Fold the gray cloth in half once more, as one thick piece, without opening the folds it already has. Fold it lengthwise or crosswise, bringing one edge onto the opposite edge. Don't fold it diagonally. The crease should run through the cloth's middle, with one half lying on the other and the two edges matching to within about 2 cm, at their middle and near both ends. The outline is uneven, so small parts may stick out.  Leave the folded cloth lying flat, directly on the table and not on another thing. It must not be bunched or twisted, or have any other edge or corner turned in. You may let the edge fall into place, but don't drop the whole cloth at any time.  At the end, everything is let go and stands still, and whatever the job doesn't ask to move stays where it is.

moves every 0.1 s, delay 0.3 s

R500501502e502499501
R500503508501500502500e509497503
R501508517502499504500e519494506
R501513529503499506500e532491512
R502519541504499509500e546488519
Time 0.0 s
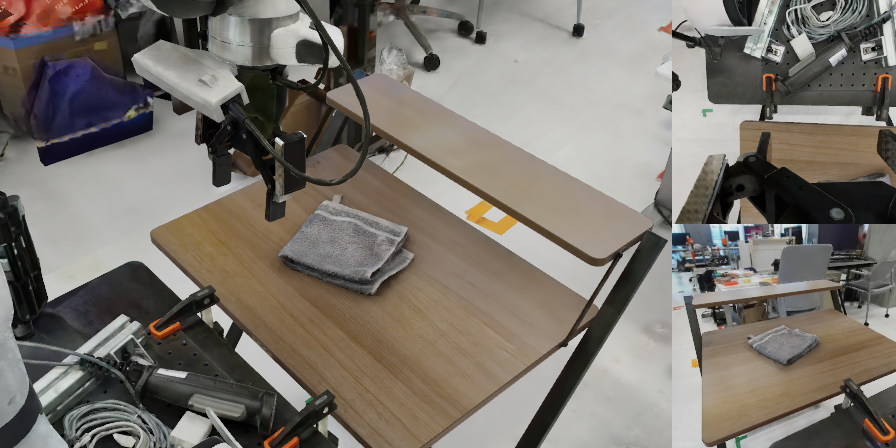C539 R481639424492599486430504572089e395540363

R504525550504499511500e558487530
R506531558502500512500e566488542
R508540562500501512500e571491556
R509548565498503511500e571496570
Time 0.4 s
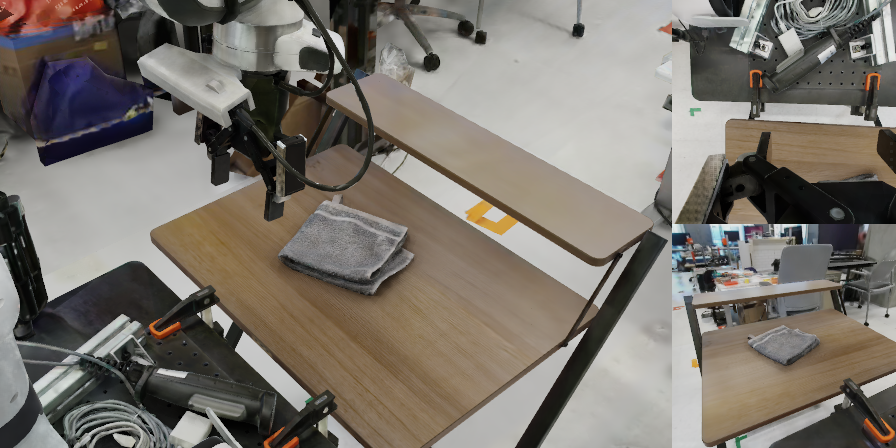C539 R479644432486598489428497570089e403538367

R510558566495504510500e567504584
R511566565493504507500e559513596
R513574563490504503500e549522605
R515579560489503499500e535533612
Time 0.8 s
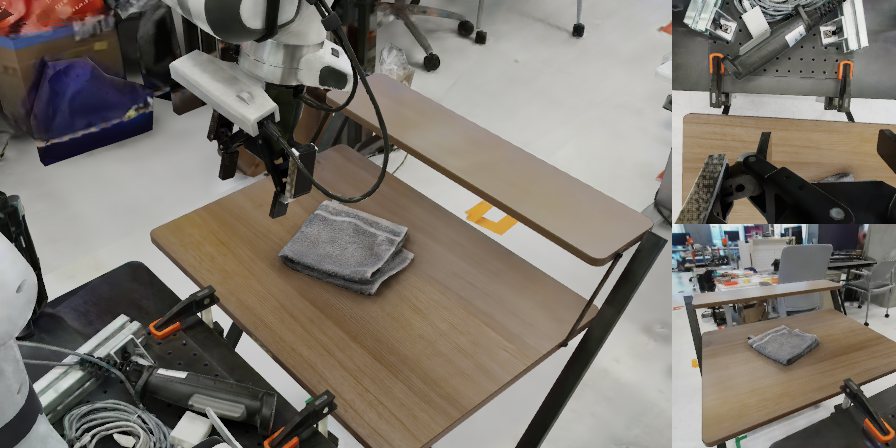C539 R479656449476596490429489569089e420536380

R519582557487503494500e517543617
R525582553486501488500e498553619
R532579550486499482500e480562615
R537572548487497478500e465570606
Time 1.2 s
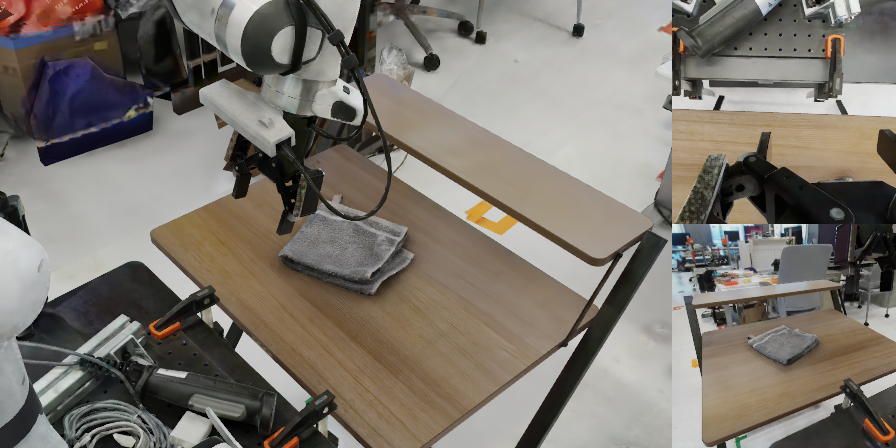C539 R480677464472595483431492572089e430542406

R540562549489494474500e452575594
R542550553491492471500e442579581
R541538558493489469500e436581567
R537526563496487469500e432582553
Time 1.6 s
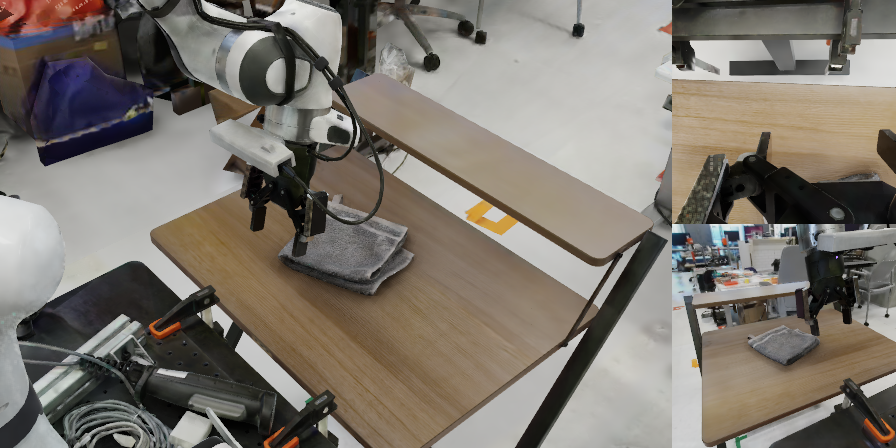C539 R486699477489595471429513569089e425558435

R532516567498485469500e432581540
R526507569500484470500e435577528
R519500568501484472500e441572519
R512496563502485476500e449565511
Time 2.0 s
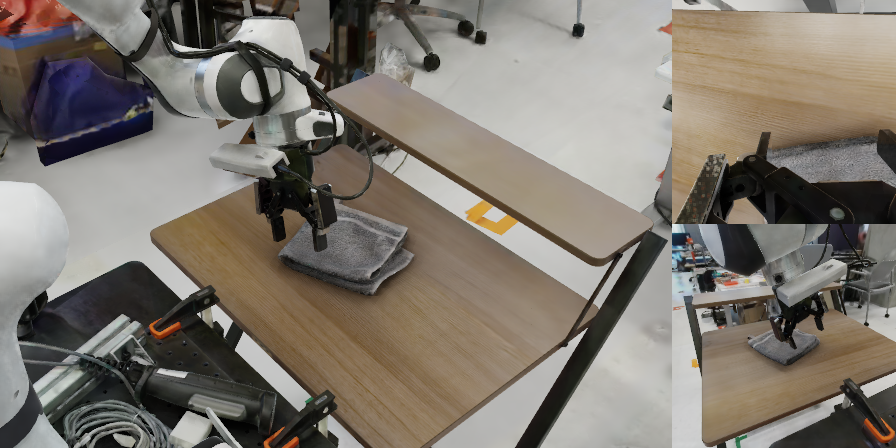C539 R494709493520592467428536559089e408577451

R508494556502487480500e459556506
R506493545502490484500e469545503
R507494533502493488500e480533502
R508496520502496492500e490522501
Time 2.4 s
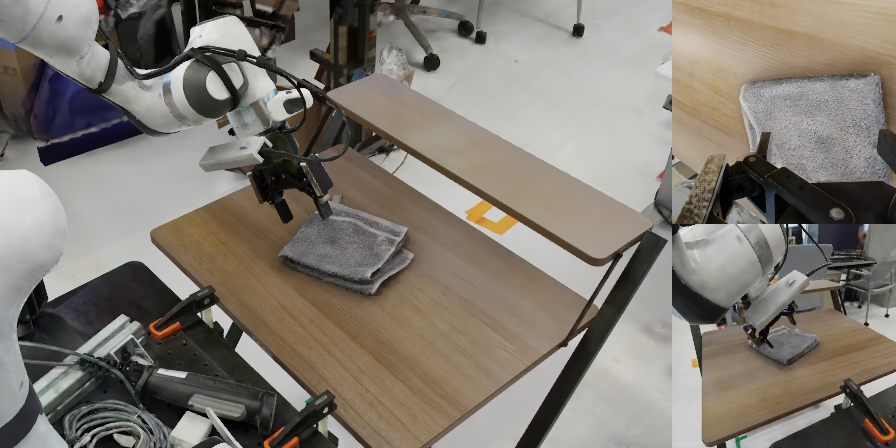C539 R495709510545585473429552547089e393593456

R508497512502499495500
R507498507502500497500
R505497506
R504498507
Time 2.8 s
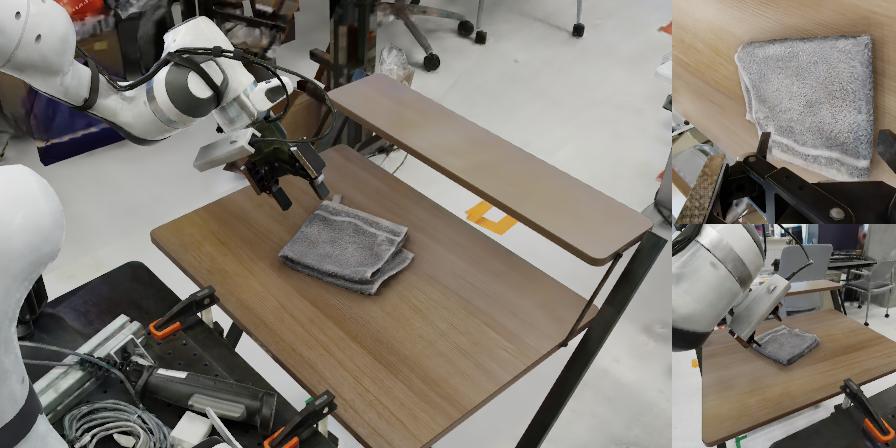C539 R496708517555581477431559542089e387601457

R503498506
R502499505
R501500503
hold
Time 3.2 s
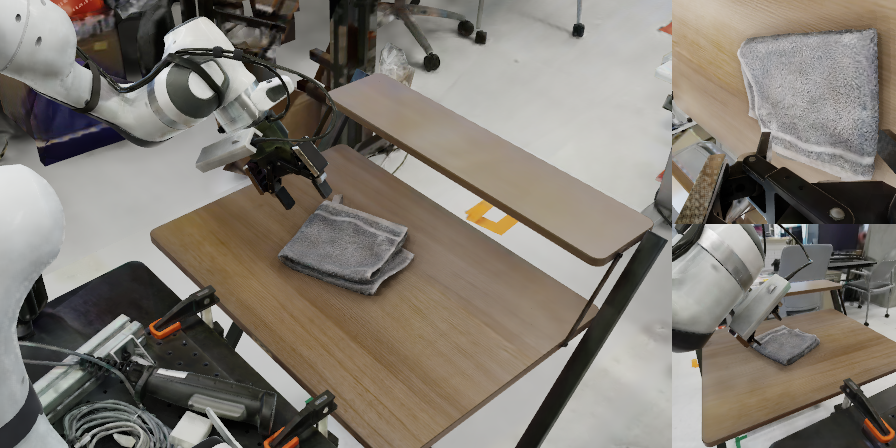C539 R497708518555580478432559543089e387602457

hold
hold
hold
hold
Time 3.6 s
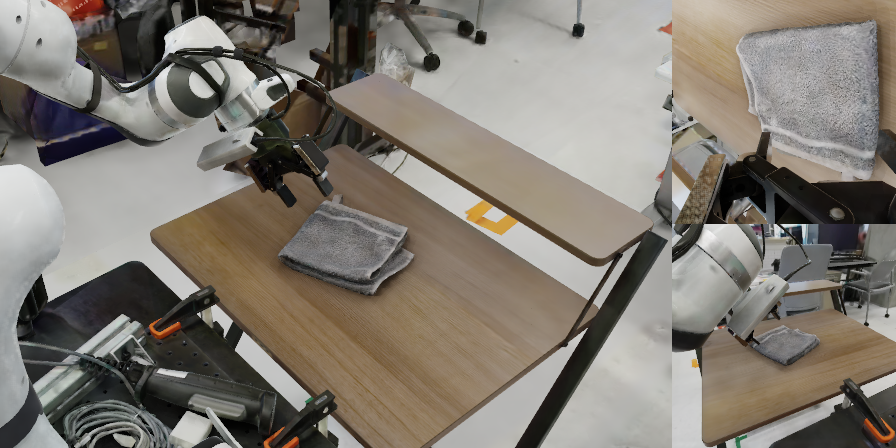C539 R497708519556580478432559544089e386603457

hold
R494505502501496496460
R488511505502492491460
R482517505502489486460
R478522502501488484460
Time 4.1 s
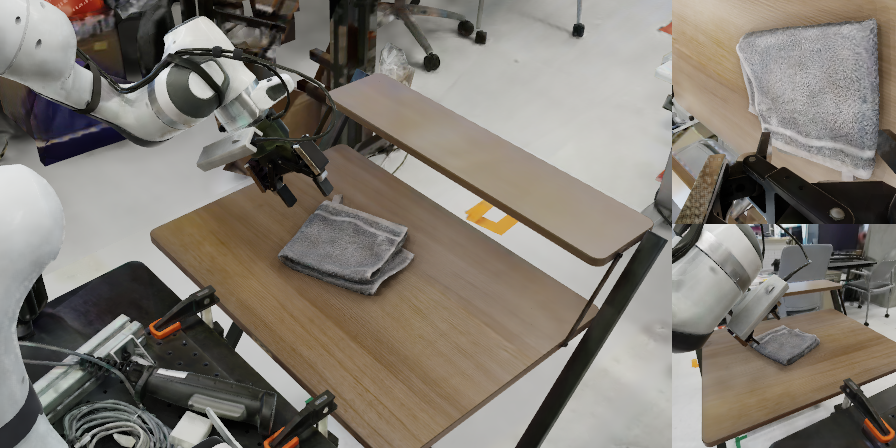C539 R497708519557580479432560543087e385604456

R478523500501487482470
R481522500501487482480
R492519497501491487490
R501516495500495492500
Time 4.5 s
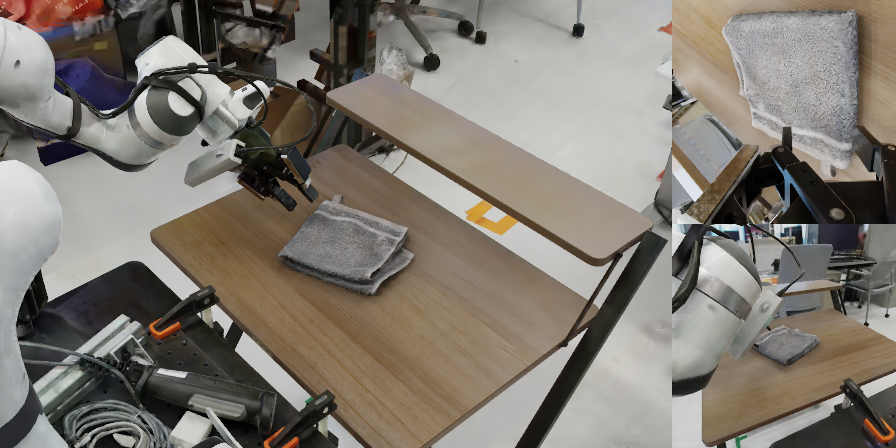C539 R491713523569572488436567537046e377612453

R507512493500498496500e503505502
R509509494e509495506
R507508494
R505508494
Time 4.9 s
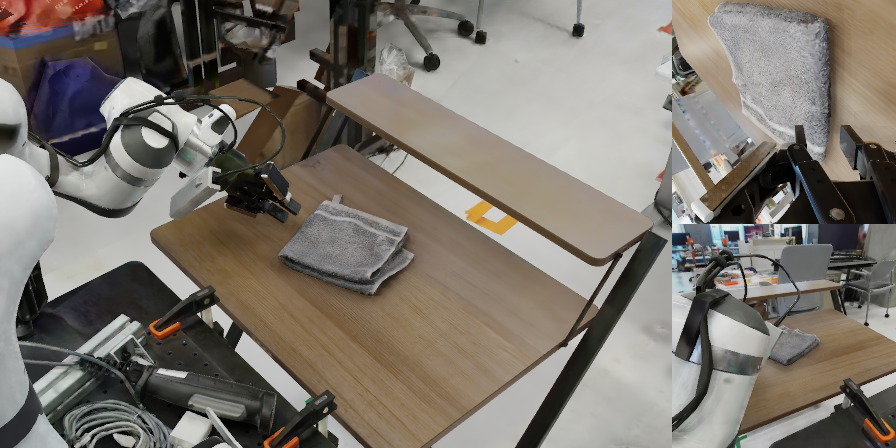C539 R488718523578563495442574533036e370622450

R504509494
R503510494498500502500
R504511493498500502500
R505511493e514486509
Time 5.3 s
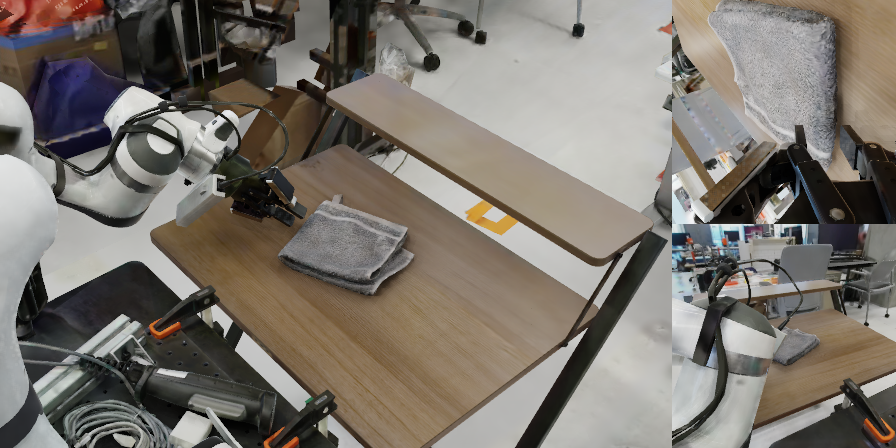C539 R490719523579562496443575534036e371623450

R507510493e515485510
R508510493499500503500
R505508493499500504500
R502506494499500504500
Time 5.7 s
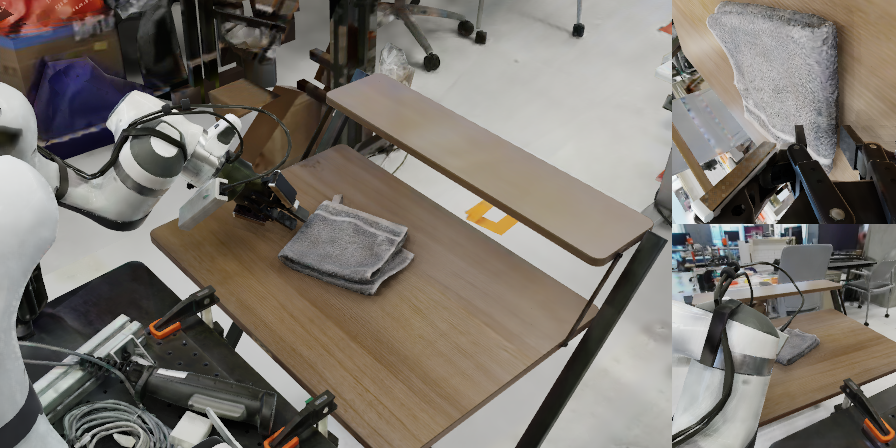C539 R492720522579561495444576533036e372623451

R498504495498500504464
R496504495498500504464
R495504495498501504467
R495504495498501504477
